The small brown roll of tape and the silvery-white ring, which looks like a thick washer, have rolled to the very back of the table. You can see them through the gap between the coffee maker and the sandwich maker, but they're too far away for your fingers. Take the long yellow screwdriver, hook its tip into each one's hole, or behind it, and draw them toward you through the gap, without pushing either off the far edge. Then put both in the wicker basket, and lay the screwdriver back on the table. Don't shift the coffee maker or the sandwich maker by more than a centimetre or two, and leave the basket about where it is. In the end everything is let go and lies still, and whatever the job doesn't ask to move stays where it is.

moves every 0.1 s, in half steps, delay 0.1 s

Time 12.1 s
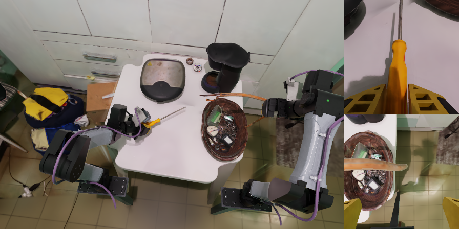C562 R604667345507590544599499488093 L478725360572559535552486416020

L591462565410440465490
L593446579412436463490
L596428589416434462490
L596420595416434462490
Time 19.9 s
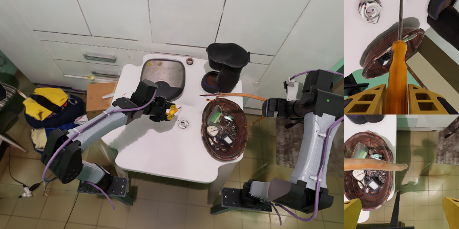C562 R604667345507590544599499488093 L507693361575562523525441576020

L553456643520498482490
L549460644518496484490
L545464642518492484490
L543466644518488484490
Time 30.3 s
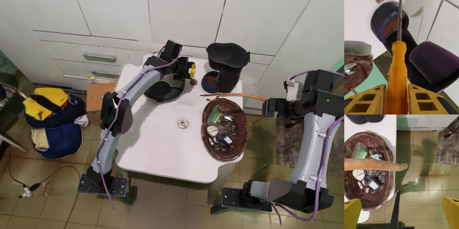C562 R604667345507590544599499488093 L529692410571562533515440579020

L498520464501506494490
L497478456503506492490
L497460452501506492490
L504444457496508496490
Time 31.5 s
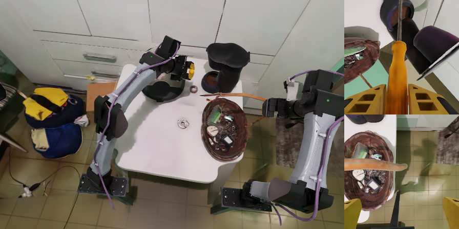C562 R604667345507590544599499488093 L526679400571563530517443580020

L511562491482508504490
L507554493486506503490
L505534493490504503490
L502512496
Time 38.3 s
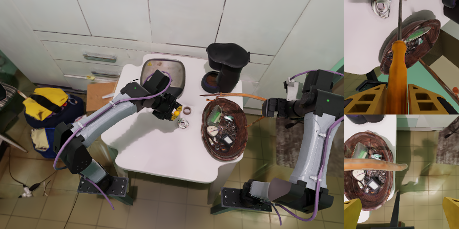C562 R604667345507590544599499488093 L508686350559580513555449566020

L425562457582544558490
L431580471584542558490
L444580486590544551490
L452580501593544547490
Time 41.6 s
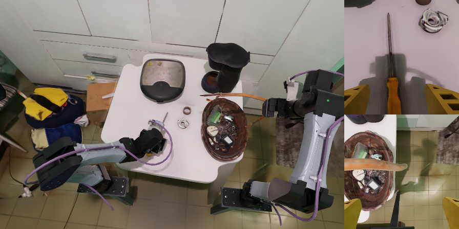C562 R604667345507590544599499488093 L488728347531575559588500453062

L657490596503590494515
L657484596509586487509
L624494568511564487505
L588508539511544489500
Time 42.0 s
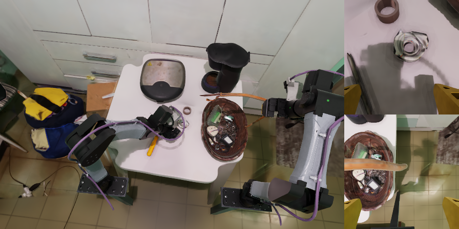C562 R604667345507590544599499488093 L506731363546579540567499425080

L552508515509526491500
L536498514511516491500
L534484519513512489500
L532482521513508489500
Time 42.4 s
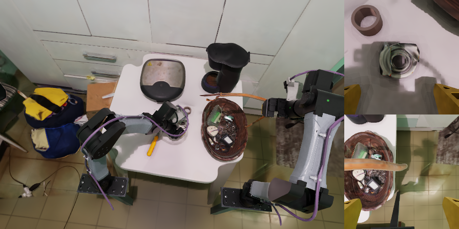C562 R604667345507590544599499488093 L511735363550580533557498418080

L530482521513508489500
L530484521511506489500
L526486519511506489500
L520488516509504491500
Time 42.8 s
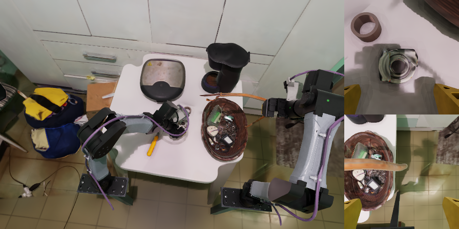C562 R604667345507590544599499488093 L513734364552579533555499417080

L513490511507502493500
L507492507504500496500
L502496504
hold
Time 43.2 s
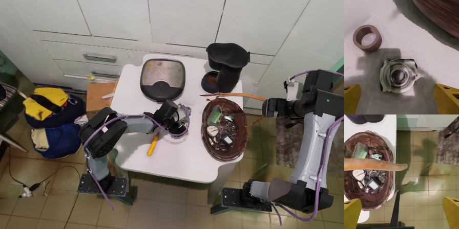C562 R604667345507590544599499488093 L515732366555576535554500416080

hold
hold
L504520504
L509536507
L513552509
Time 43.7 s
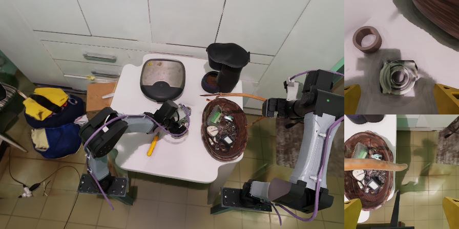C562 R604667345507590544599499488093 L516734366555576535554500416080

L515554509
L515536509
L515518510
L502518502502498500494
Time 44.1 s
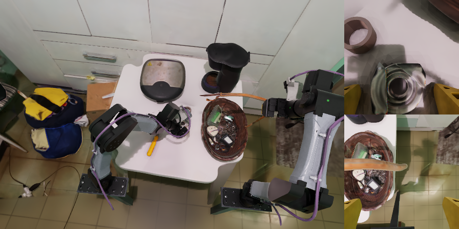C562 R604667345507590544599499488093 L518741368556575535554499416080

L496518496498498504494
L491518493499498506488
L489518493497498506488
L487518493497496506488
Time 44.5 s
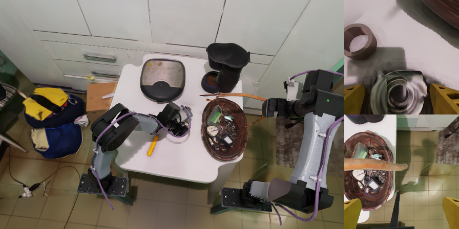C562 R604667345507590544599499488093 L519741369558574536554499416068

L487518493497496506488
L487518495497496506488
L487518493497498506488
L487516493497498506488
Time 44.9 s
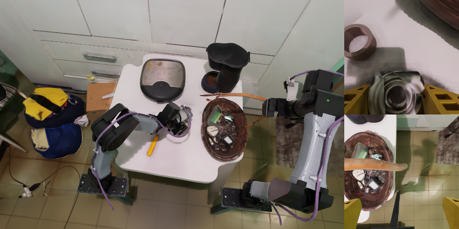C562 R604667345507590544599499488093 L519741369558573536554499416051

L487516493497498506488
L487516493497498506494
L487516493497498506494
L479498488497498506494
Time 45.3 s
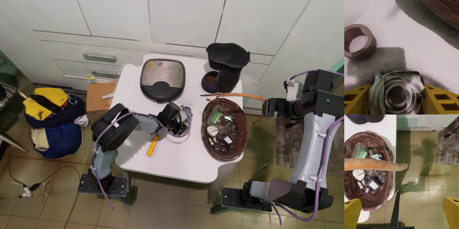C562 R604667345507590544599499488093 L519741369558573536554499416050

L472478483497498506504
L470438465499498506500
L470398447498500504500
L515366428504504496500
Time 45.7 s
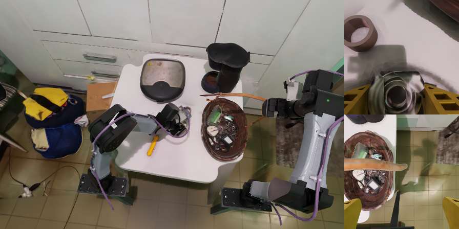C562 R604667345507590544599499488093 L516740366554577535555499416050

L560348417507506485500
L587354411508506483500
L598356415508504481500
L610358440508500481500
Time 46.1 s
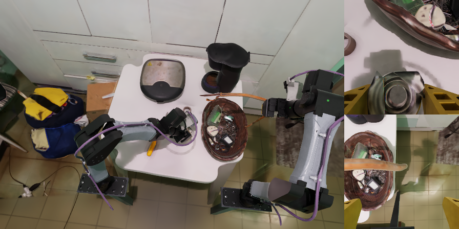C562 R604667345507590544599499488093 L524726351556577532549501413050

L622362457508496479500
L630394497506494481500
L631448525501494490500
L618502550496492500500
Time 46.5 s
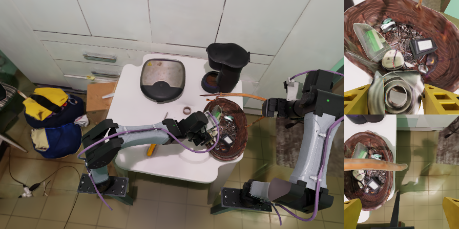C562 R604667345507590544599499488093 L545709345562571534547501412050

L611518561496494504500
L605510564498494500500
L603502564498494498500
L584510558498492496500
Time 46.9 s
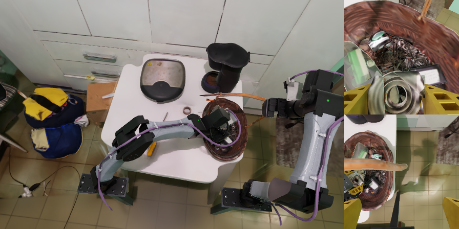C562 R604667345507590544599499488093 L564719352557575533549501413050

L566524552498490498500
L538542536498490500500
L527548529498488498500
L518530522500490496500
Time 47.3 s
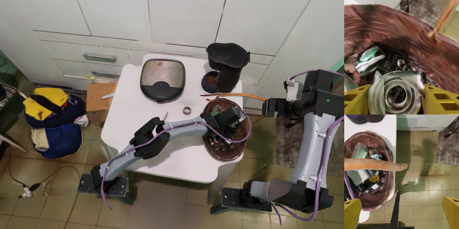C562 R604667345507590544599499488093 L574730358554577534552502414050

L522504522501490492500
L516498516501494494500
L511500513501496494500
L507496509501498494520
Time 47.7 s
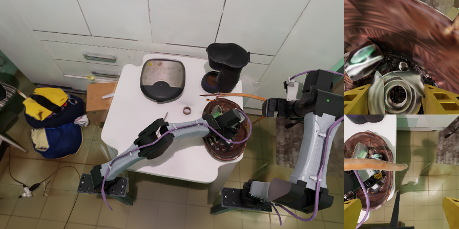C562 R604667345507590544599499488093 L576734360553577535555501416050

L507496509502500496520
L507496509502500496513
L507494507
L507496507
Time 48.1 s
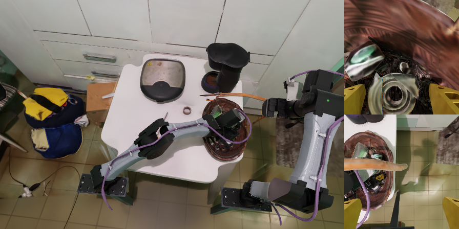C562 R604667345507590544599499488093 L576734360553577536555501417069

L507494507
L503474506
L498452502501504494500
L485410495501508494500
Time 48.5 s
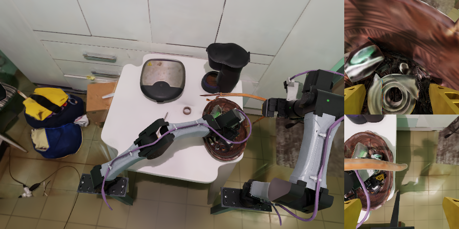C562 R604667345507590544599499488093 L576734360553577536556501417069

L473370491503510492500
L435352473507512487500
L405340460510512477500
L388352447515512466500
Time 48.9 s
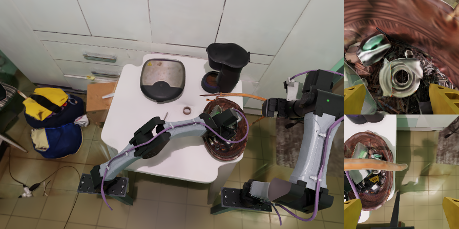C562 R604667345507590544599499488093 L567730358550579535554503416069

L396370448519512454500
L398392470519504452500
L396408491517494454500
L404428544511476469500
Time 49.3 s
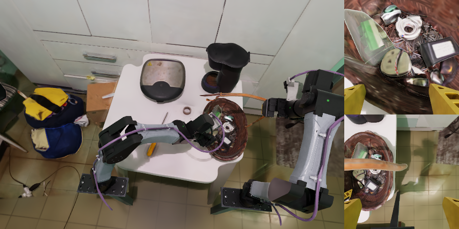C562 R604667345507590544599499488093 L544722349556574537553503415069

L417436587506460477500
L443438625501450486496
L444450639496442496500
L459474633494448501500
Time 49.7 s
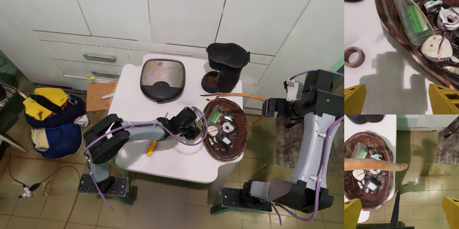C562 R604667345507590544599499488093 L528722361550573547568501427067

L466510620492454505500
L471554587491470507500
L481570570492482505500
L497546553498492498500
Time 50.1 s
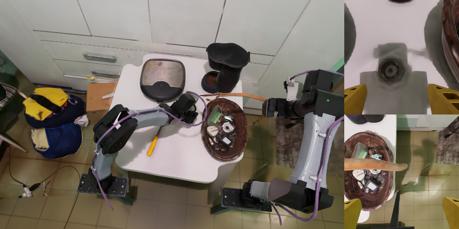C562 R604667345507590544599499488093 L523728380535577554583502444066

L513514545505496491500
L526472536510500485500
L531450529512502483500
L531446525512502483500
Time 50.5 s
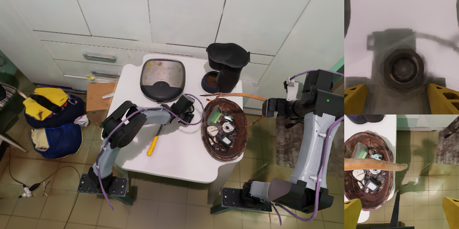C562 R604667345507590544599499488093 L520739383529581551584503447066

L526450521510502485500
L524452520509502487500
L522454518509502487500
L520458516507502487500
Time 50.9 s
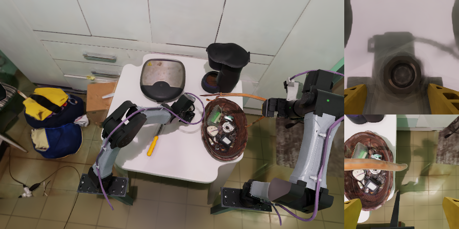C562 R604667345507590544599499488093 L521737385531579553585503447066

L513468509505502491500
L509474505503502494500
L508478501
L506480501
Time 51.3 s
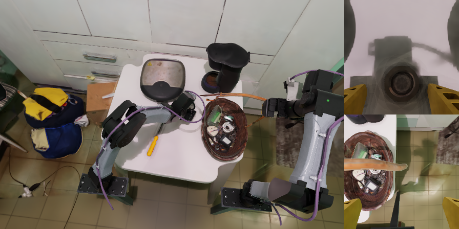C562 R604667345507590544599499488093 L523735386533577555585501447066

L504480502
L502482502
L502484502
L500488500
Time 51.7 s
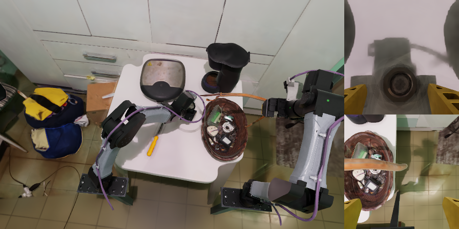C562 R604667345507590544599499488093 L523734386534576555584501446066

L500496500
hold
L498504500
L500504498
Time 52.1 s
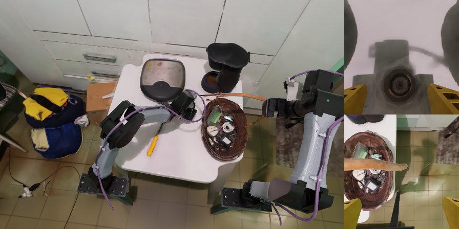C562 R604667345507590544599499488093 L523732387535576555584500446066

L498504500
L500504500
L498504500
L498504500
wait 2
L500522500
L500538502
L500556504
L496578502
L492590499495500507500
L487592491491500509500
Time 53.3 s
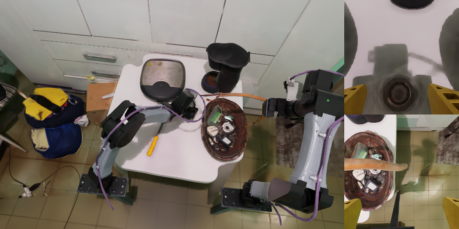C562 R604667345507590544599499488093 L525733389538572558584499446066

L487578487491500509494
L486564485493500509494
L486562485493500509488
L484564484491500509488
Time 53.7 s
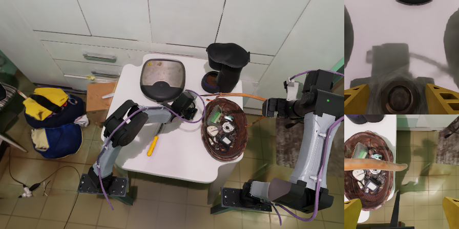C562 R604667345507590544599499488093 L526735390538572558584499446058

L482566482491500511488
L482566482489500511488
L482560482491500511488
L486546485491500509488
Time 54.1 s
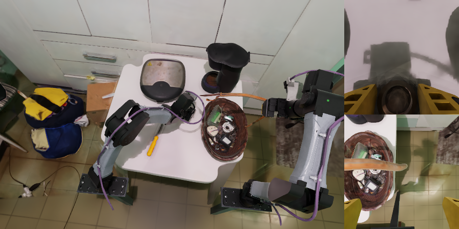C562 R604667345507590544599499488093 L526737389538572558584499446042

L484544484491500509488
L484544484491500511488
L482544484491500511504
L482544484491500511500
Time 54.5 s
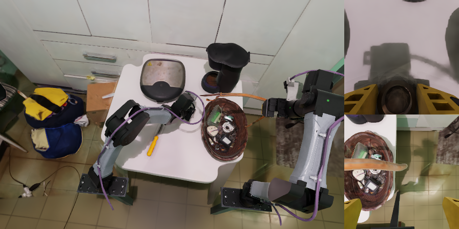C562 R604667345507590544599499488093 L526737390539571558584498446040

L477524476491500511500
L473504469489500511500
L466464445489504511500
L462426424489506511500
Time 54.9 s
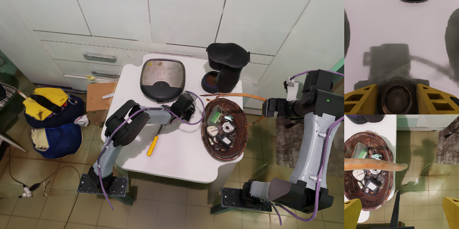C562 R604667345507590544599499488093 L525737389539571558584498446040

L476400388495518507500
L506376367502530498500
L536374345507542491500
L546380340509548489500
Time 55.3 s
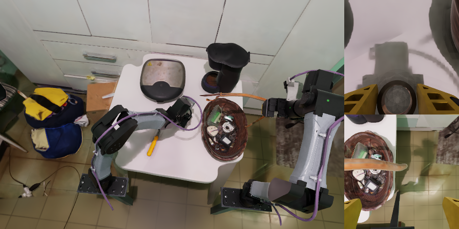C562 R604667345507590544599499488093 L521729373539576552580501439040

L550394342509550489500
L552404346509548489500
L583422391505540491500
L610436432503530494500
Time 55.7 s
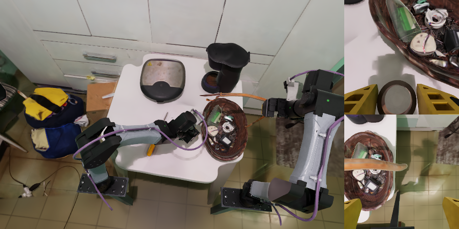C562 R604667345507590544599499488093 L530717349554572543562500421040

L627458499502514498500
L633478539500504500500
L622500556496498504500
L613506561495494509500
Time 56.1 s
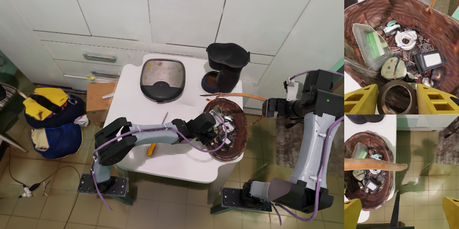C562 R604667345507590544599499488093 L551715349558571539555500417040

L600512554493490509500
L584520554491486511500
L548542537486480518500
L523560528484474522500
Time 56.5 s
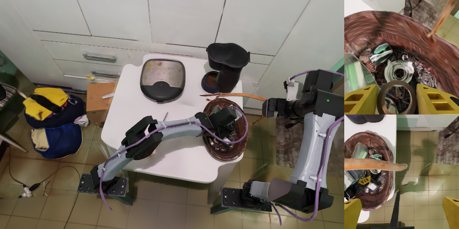C562 R604667345507590544599499488093 L571721358555574538556500417040

L497554514486476522500
L487536509490478519500
L482512504495484513500
L480516502497488510500
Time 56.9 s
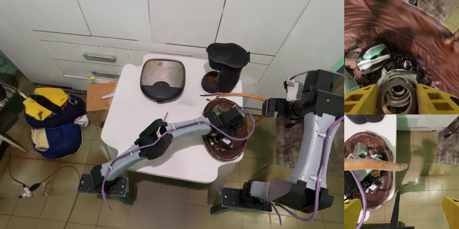C562 R604667345507590544599499488093 L575730360548580536563498422040

L480516500497490510514
L480516500499492510513
L482514498499492510509
L484504500501494508500
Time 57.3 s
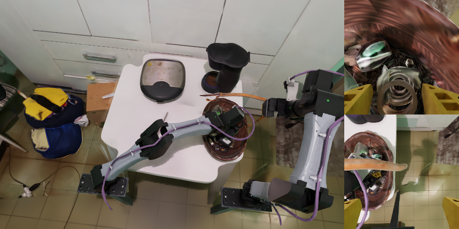C562 R604667345507590544599499488093 L574731360546581536564498423052

L486498501501494506500
L488498501501494506500
L488472499504498500500
L490446499509506493500
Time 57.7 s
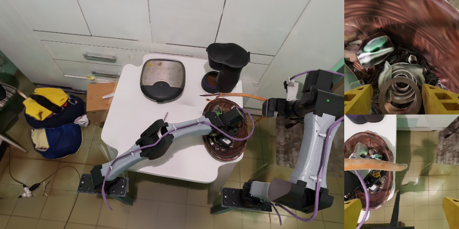C562 R604667345507590544599499488093 L572733360543583536565500424052

L471406489514514482500
L456358480521522474500
L424348468523524467500
L416346462524524459500
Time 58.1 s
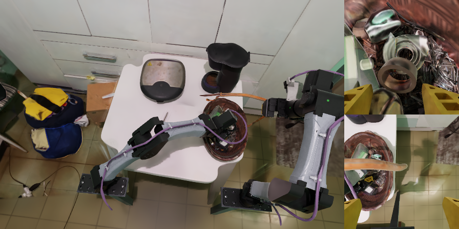C562 R604667345507590544599499488093 L562731356541583536562503422052

L405362456522522456500
L395386455520518460500
L397398452518518458500
L396400448518518458500
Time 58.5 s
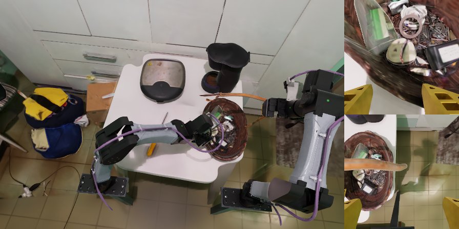C562 R604667345507590544599499488093 L539722347550578538557503418052

L427402459516518460500
L459404472516516462500
L499418488513514467500
L512438495509512475500
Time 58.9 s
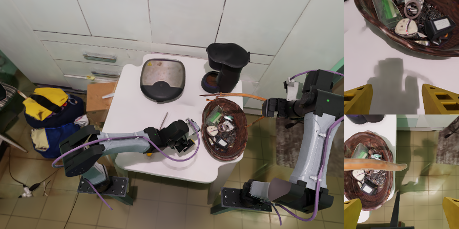C562 R604667345507590544599499488093 L522716340558571539554502416052

L518446498508510479500
L518448498508510479500
L518448498508510479500
L518448498506508479500
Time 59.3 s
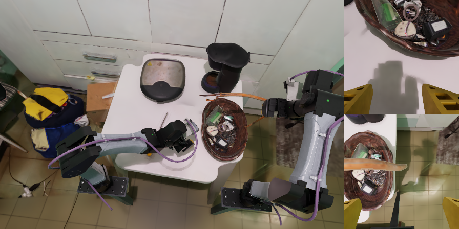C562 R604667345507590544599499488093 L522715340560570539553502415052

L516452498506506481500
L512464499505504487500
L506482499503504494500
hold
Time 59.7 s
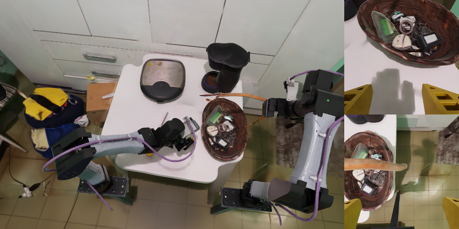C562 R604667345507590544599499488093 L524708340567563539550500414052

hold
L498504500
L498504500
L498504500
L498504500
L498504500
L498504500
hold
L514504497493496509494
L527504491488492517494
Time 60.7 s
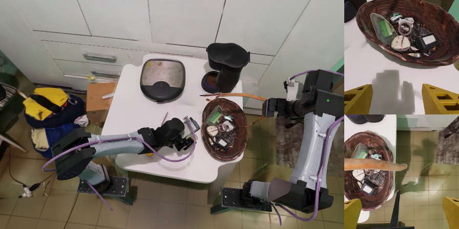C562 R604667345507590544599499488093 L524708340567563538549500413051

L556504482477486533488
L578512472471482545488
L579528464464476558488
L560548462461472568488
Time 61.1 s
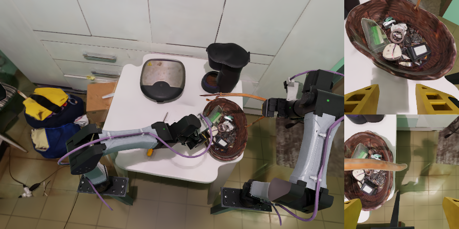C562 R604667345507590544599499488093 L538703338562571534551496414035

L537570470463472568488
L519586474469474566488
L498596480478480557488
L492596485485486546489
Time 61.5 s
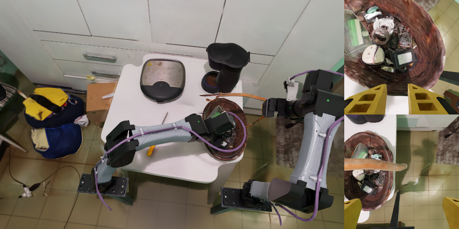C562 R604667345507590544599499488093 L553707336543587525559494420017

L491588489490490537494
L503578494493492529500
L507564493496492523500
L501556492496494519500
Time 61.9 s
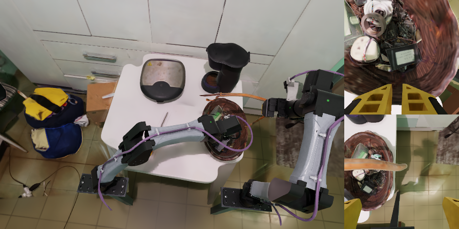C562 R604667345507590544599499488093 L556716336532592522563496422008

L491544489498496518500
L489534489500496516500
L491528489499496514500
L489530489499496514500
